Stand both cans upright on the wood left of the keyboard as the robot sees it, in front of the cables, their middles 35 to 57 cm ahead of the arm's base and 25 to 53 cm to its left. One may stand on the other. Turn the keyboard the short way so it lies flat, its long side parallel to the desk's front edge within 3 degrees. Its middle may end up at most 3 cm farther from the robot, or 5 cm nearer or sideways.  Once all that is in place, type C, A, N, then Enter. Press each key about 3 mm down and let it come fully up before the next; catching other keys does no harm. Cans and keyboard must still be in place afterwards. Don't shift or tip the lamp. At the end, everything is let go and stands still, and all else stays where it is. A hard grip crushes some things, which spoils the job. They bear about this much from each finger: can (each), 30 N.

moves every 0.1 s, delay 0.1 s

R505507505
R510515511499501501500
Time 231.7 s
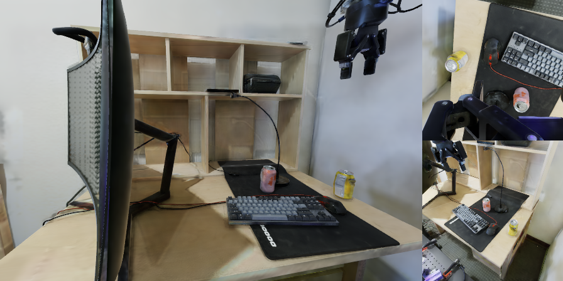C509 R603478359515598514407519469089e606422231

R522531524499502502500
R533545536498503503500
R541557545497504503500
R546563550496503503500
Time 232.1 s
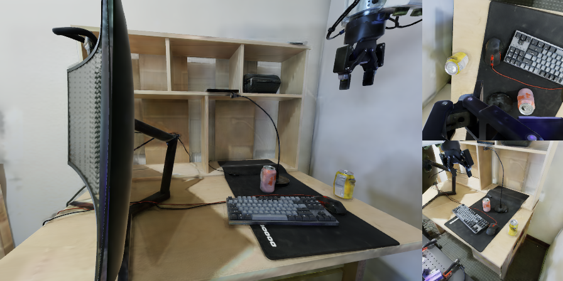C509 R608486365513598513405516472089e606420236

R547566552496503503500
R547566553496503503500
R546564554496503504500
R544561556497503504500
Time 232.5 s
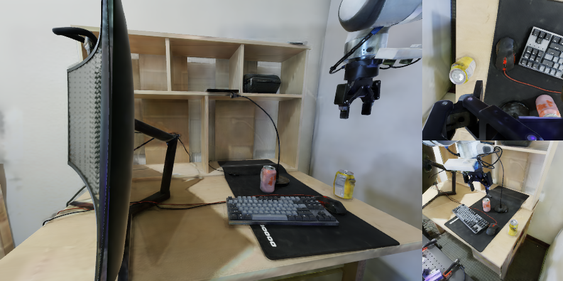C509 R622507377510599508404512476089e606417254

R544560559497504505500
R545560560497504504500
R546561561496504504500
R547562562496503504500
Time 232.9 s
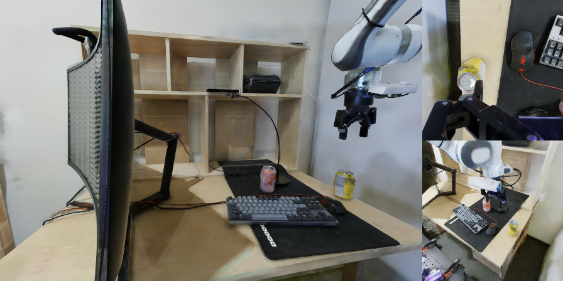C509 R635526390506600505402506481089e606418278

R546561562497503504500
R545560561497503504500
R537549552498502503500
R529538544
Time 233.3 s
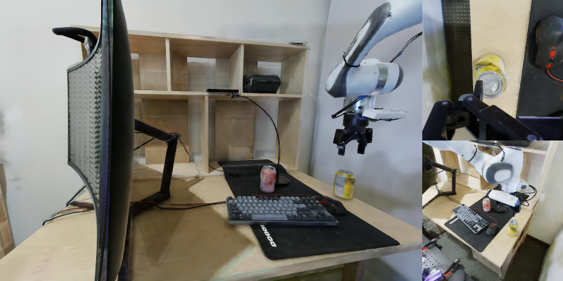C509 R648544403502600500401502485089e608427301

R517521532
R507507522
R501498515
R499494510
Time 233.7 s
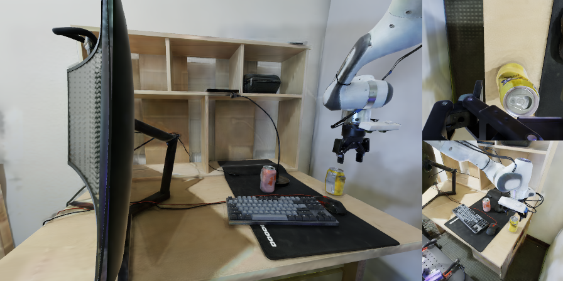C509 R654553411502600499401502486089e610434313

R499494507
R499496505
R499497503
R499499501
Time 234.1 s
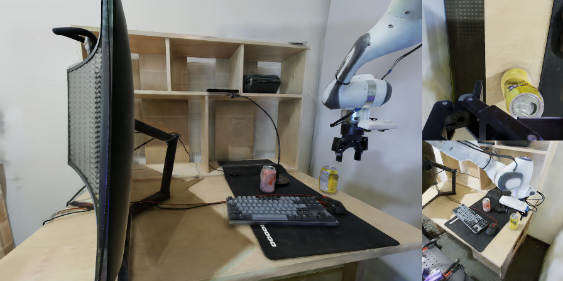C509 R654552413501600501401501486089e610435313

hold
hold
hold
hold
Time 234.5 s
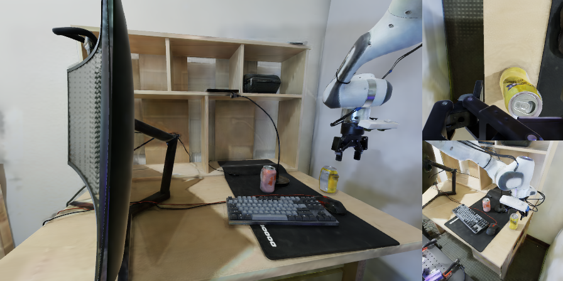C509 R654552413500600500401500485089e610435313

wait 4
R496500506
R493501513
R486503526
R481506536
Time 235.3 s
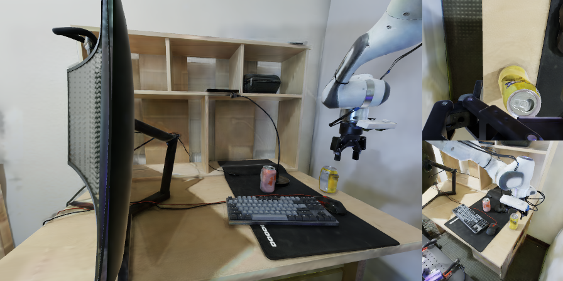C509 R653552415500600500401500484089e610436315

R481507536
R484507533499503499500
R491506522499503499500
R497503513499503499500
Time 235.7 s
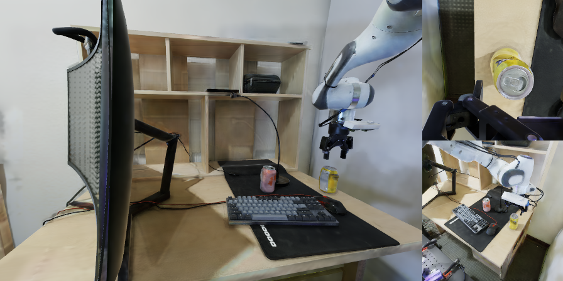C509 R647553424499600500401499483089e610440319

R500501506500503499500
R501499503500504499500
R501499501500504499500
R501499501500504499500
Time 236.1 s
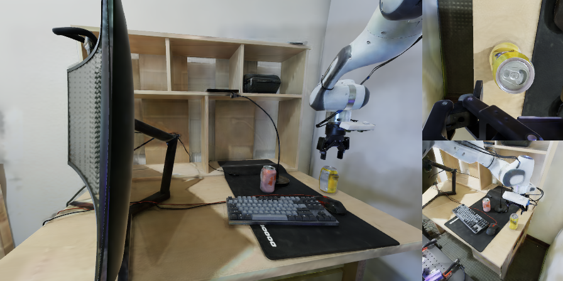C509 R647554426499600500401499483089e610442321

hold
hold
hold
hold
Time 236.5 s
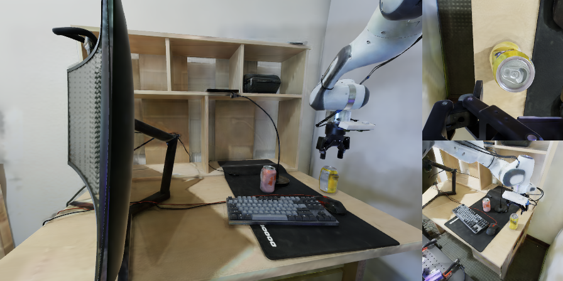C509 R647554426499600500401499486089e610442321

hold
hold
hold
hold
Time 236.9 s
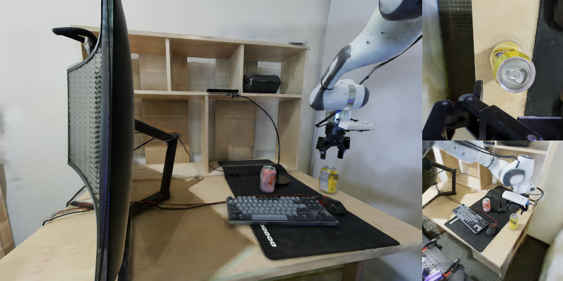C509 R647554426499600500401499486089e609442322

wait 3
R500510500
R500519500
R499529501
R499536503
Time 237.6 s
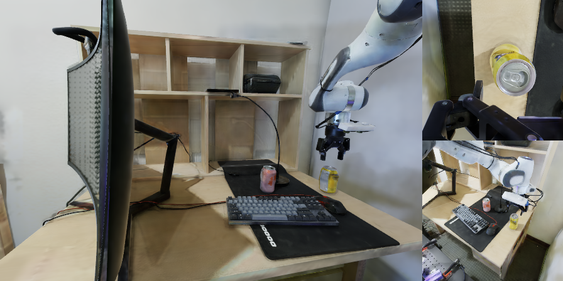C509 R647556425499600499401499486089e609443322

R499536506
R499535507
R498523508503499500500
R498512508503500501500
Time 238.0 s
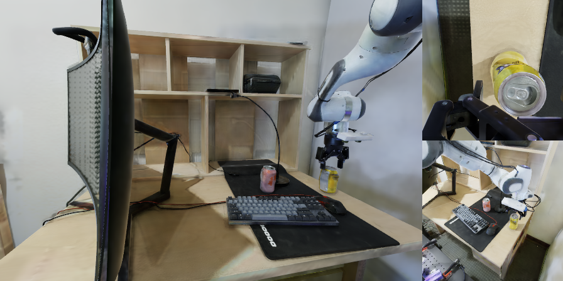C509 R647566425501600497401500486089e609447326

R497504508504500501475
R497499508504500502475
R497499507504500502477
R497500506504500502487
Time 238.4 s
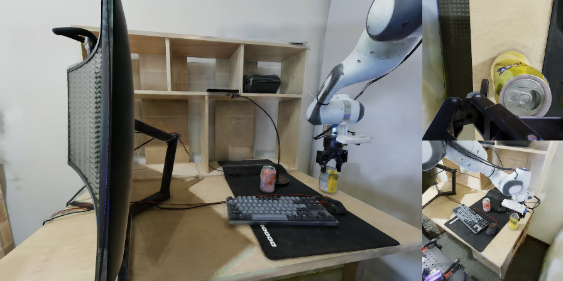C509 R647568425501600497401501486073e609449327

R498500504503500502500
hold
hold
R500501498
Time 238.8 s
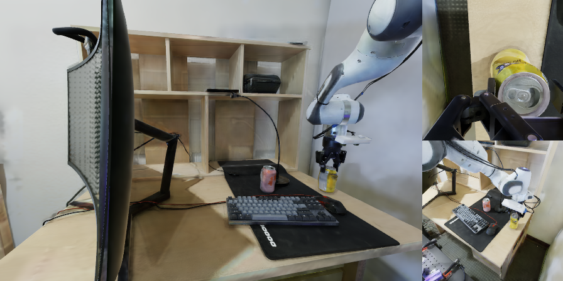C509 R647568427500600500401500487064e610449327

R499501497
R499501497
R499501497
R499501497
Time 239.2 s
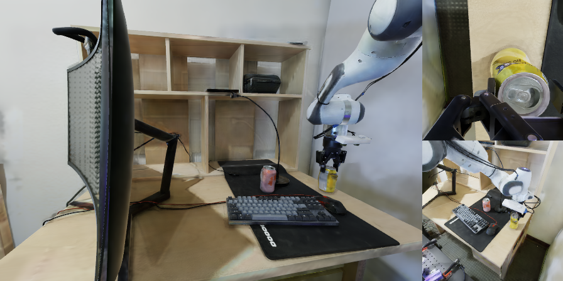C509 R647568427500600500401500486064e610449327

R499493497
R499485497
R499466497
R498448497
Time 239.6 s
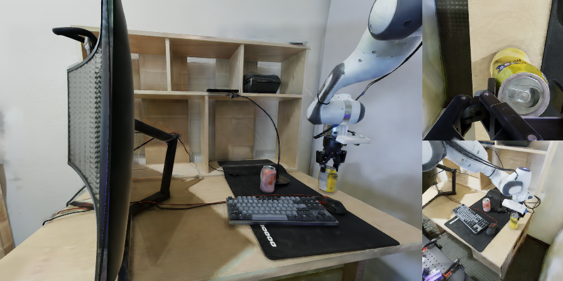C509 R647567428500600501401500486064e610448326

R490440490
R482439483
R478454478497500498500
R477469475496500498500
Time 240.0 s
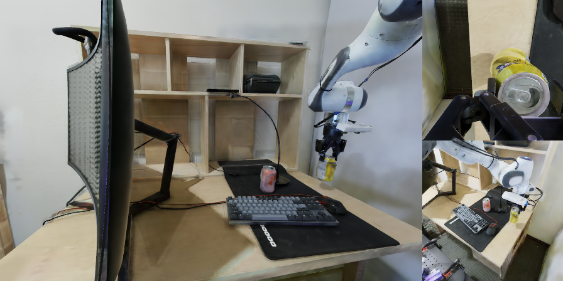C509 R644553428498600504401498485064e609442321

R485483478496501497500
R494492482495502497500
R502495486496503496500
R505495490496503496500
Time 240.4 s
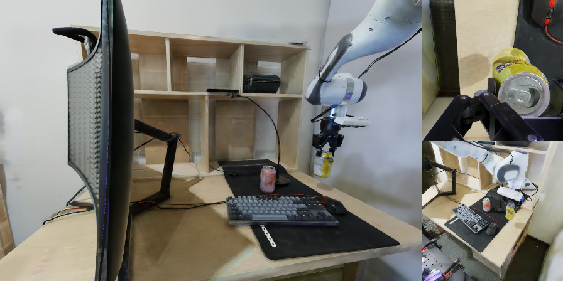C509 R638549425496600503401497483064e607437317

R505494492497503496500
R505492494497503496500
R504492494497502497500
R502494495498501498500
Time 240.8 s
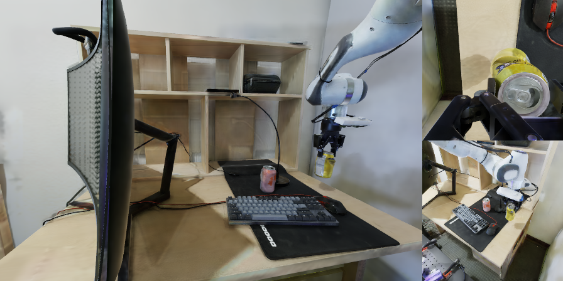C509 R639548423499600502401499485064e607437316

R501497497
R500499499
hold
hold
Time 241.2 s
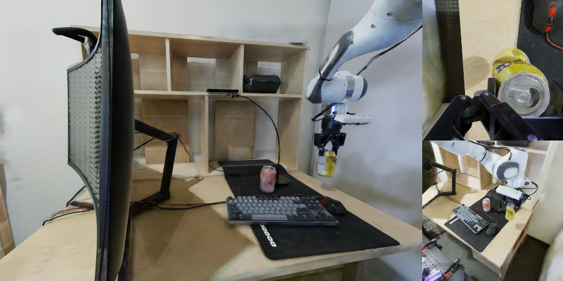C509 R639547422500600500401500486064e606436315

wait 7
R492501496
R483501492
R463501480
R447499471
R433496463
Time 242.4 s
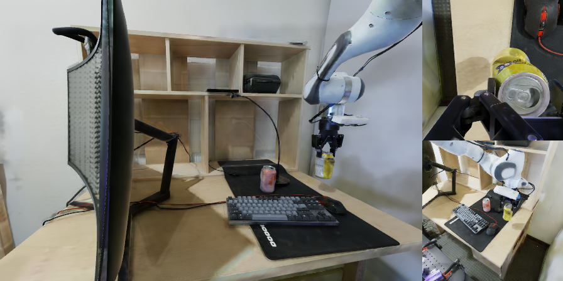C509 R633548420500600498401499485064e605435314

R426495457
R423494453503501500500
R424495451503501500500
R425495451503501500500
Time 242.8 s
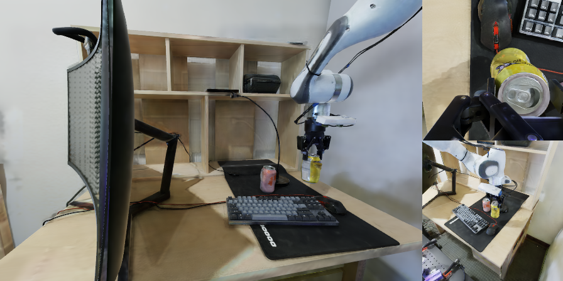C509 R611548409500600497401500485064e599428305

R426495452504501500500
R427495454504501501500
R428495455504501501500
R428495456504501501500
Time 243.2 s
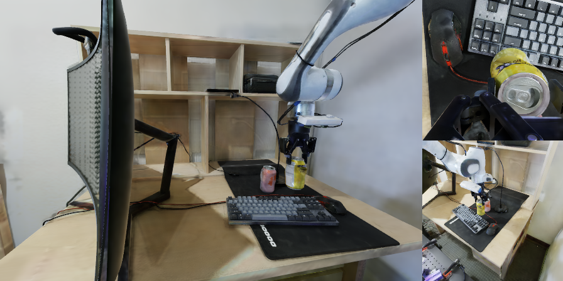C509 R586548395500600497401500485064e595423294

R428496457504501500500
R428496458504501500500
R428496459504501501500
R428496460504501501500
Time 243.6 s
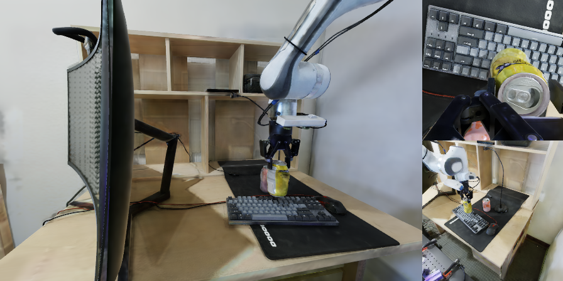C509 R563548381501600497401500484064e593420287

R428496461504502501500
R427496461503502501500
R426496462503501501500
R426497463503501501500
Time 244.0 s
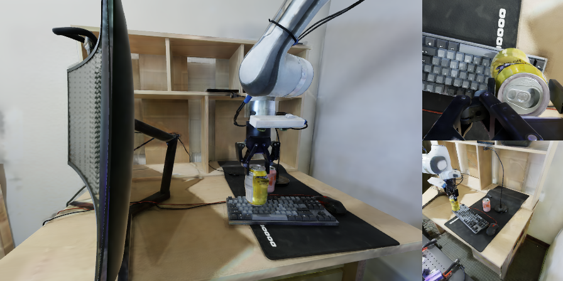C509 R540548368501600497401501485064e590419282

R426497463503501501500
R424497465503502502500
R422497467502502502500
R428506474
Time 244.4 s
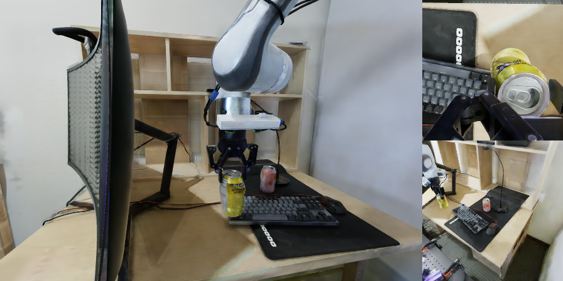C509 R518547354501600499401501485064e586419280

R434516480
R453537491
R467554500
R479556507
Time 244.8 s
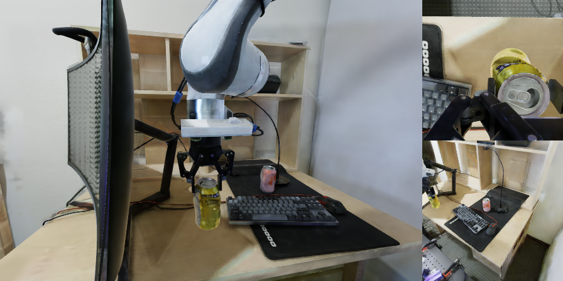C509 R502551345501600500401501485064e580422282

R485550509
R487537510
R488525510
R488513510
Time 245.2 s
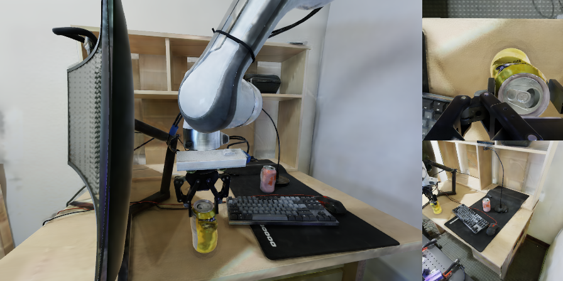C509 R501566344502600498401502485064e573426290

R488505510
R489501509502501502525
R489501509502501502525
R490502508502501502523
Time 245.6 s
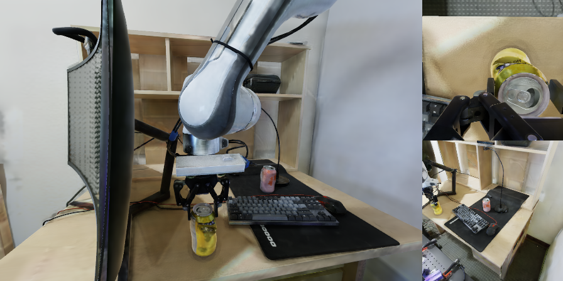C509 R500568345502600499401502485070e572427291

R490502508501501502514
R492502506501501502505
R494502504
R497502502
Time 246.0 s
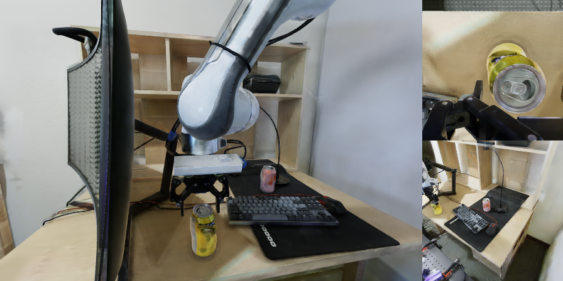C509 R498568346500600500401500486089e571428292

hold
hold
hold
hold
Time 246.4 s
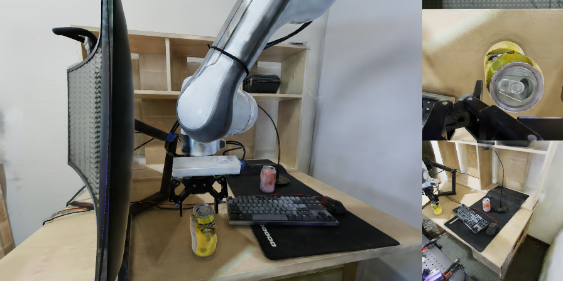C509 R498569347500600500401500486089e571428292

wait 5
R501489500
R501479500
R503459502501500500500
R507443503
R522444514501500499500
R536451525
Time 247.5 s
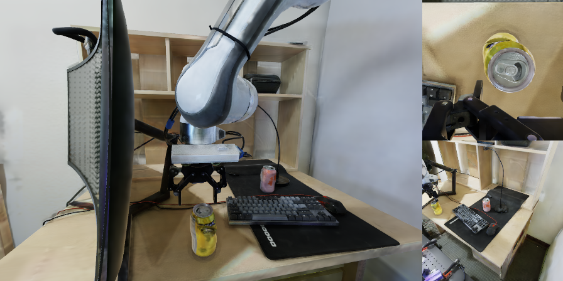C509 R497560349499600503401499486089e574426289

R553466539500499499500
R564480548
R568489551499498499500
R568493551
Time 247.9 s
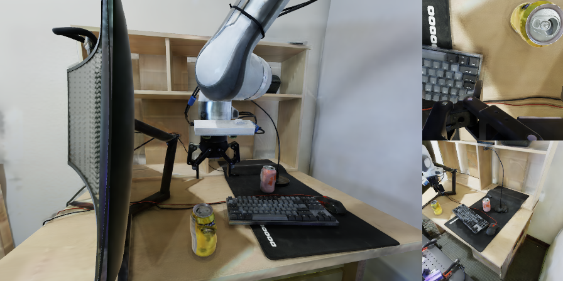C509 R510548364499600508401500488089e581422286

R565495550499498500500
R562495551499497501500
R558496553500497502500
R555498556500497503500
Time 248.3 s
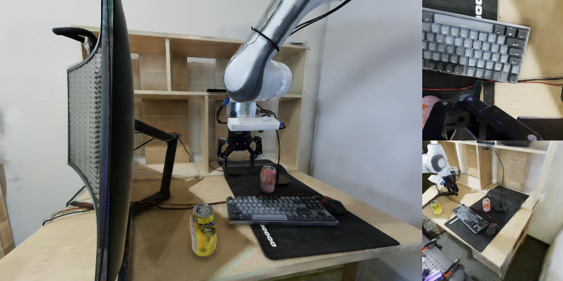C509 R532547381501600509401502488089e586422289

R553504559500497503500
R552509562500497503500
R551514564500497503500
R551517566500497503500
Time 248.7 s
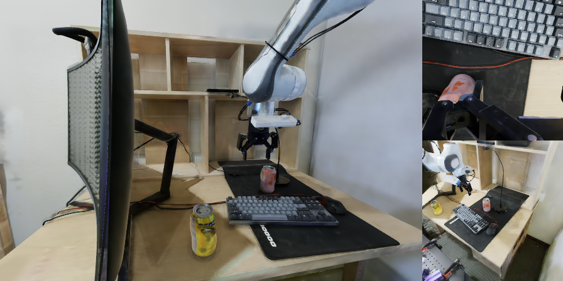C509 R552546398501599512401503488089e589424294

R548517565501497503500
R546517564501498503500
R534515552501498504500
R524513542500497504500
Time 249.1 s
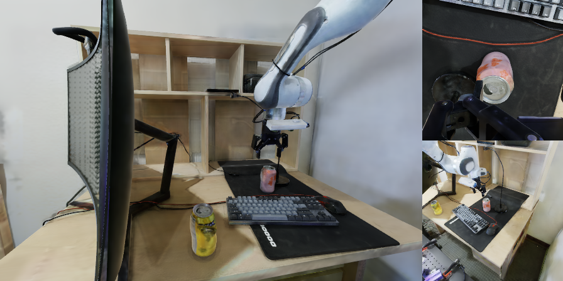C509 R570549416502599514401503488089e591428304

R510510526499497504500
R500507515499497503500
R495504507499497503500
R494503503499497503500
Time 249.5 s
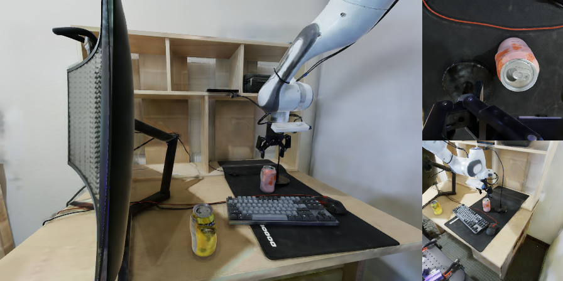C509 R576551424501599515401503488089e592432310

R494503502499498503500
R494503501498498503500
R495503501498498503500
R497503500
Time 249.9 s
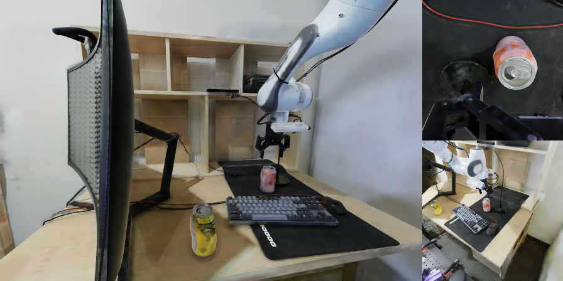C509 R575551424500599515401502487089e591432310

R499502499
hold
R502499498
R501499498
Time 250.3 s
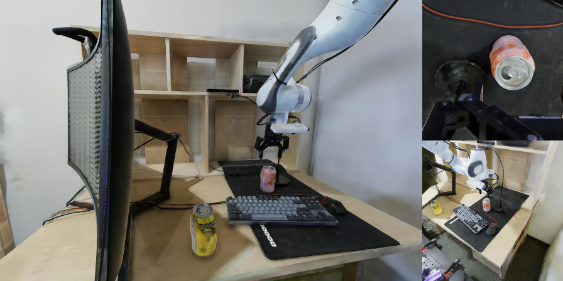C509 R574552425498599514401500486089e592433311

R501499499
hold
hold
hold
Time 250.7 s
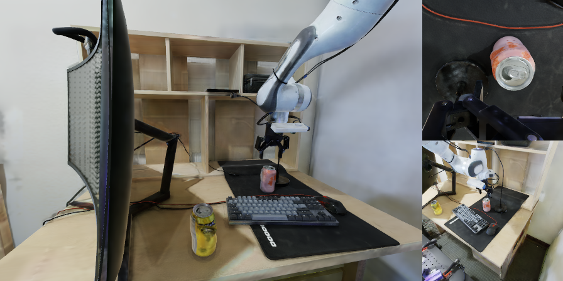C509 R574552424498599513401500486089e592433311

R500506500
R500514501
R500522502
R500529504
R500532507
R499532510503500500500
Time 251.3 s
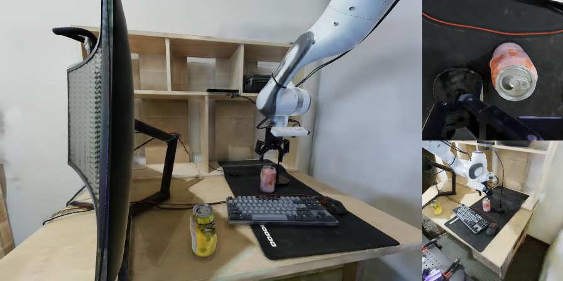C509 R574557423498599511401500486089e591435313

R499529512504500500500
R498526512504500500500
R498517511503500500500
R498509509503500500500
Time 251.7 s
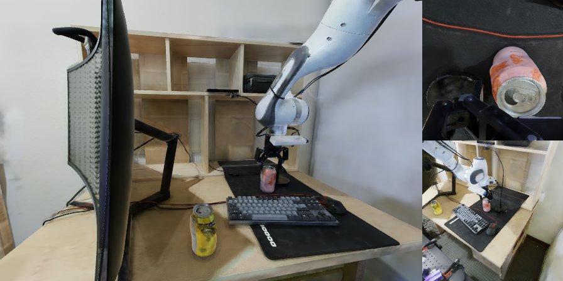C509 R575566424498599511401500486089e591438317

R499503509503500501476
R499500508504500501476
R499500507504500501478
R499501506503500500487
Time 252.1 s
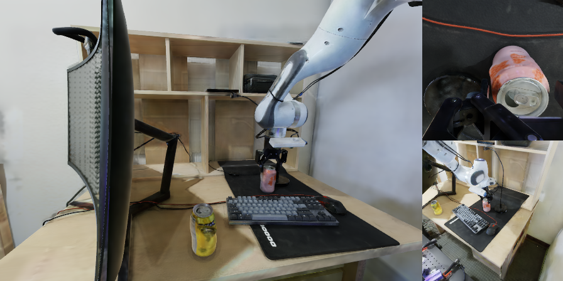C509 R574567425498599511401500486073e590440319

R499502503
R499502501
R500502500
R500502500
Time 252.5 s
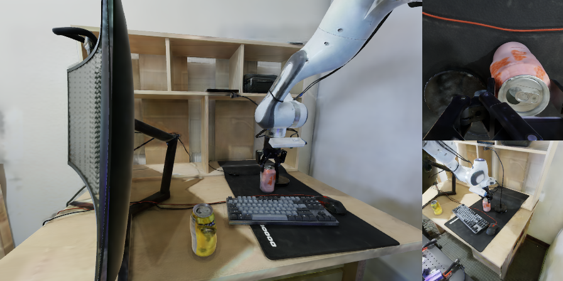C509 R574567426498599513401500486064e590440319

R500502499
R500502498
R500502498
R500502498
R500495498
R500487498
R500469498
R499451497
R492440491
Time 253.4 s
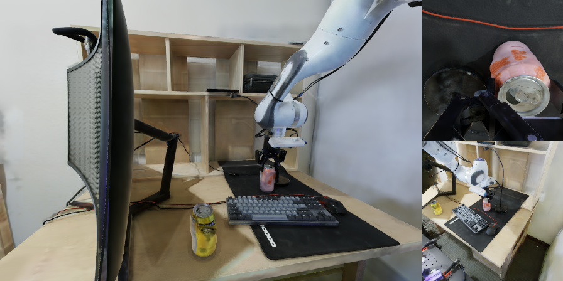C509 R574565427498599514401500486064e590439318

R486436483
R483448478
R483462475
R492478478498502498500
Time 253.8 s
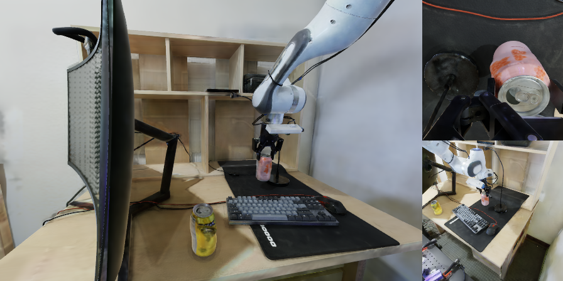C509 R568551426496599516401499484064e590434312

R500487482497502498500
R506491486497503498500
R508490489498503498500
R508489490498503498500
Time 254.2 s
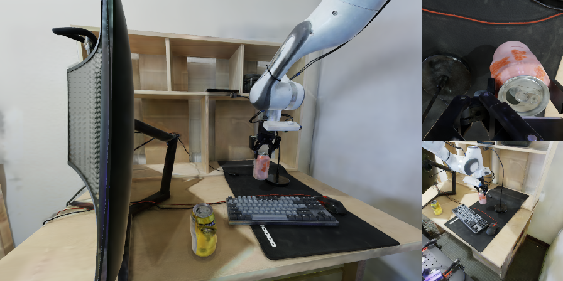C509 R565550424496599515401498484064e590432310

R508488491498502498500
R508489492498502498500
R506491494
R504495496
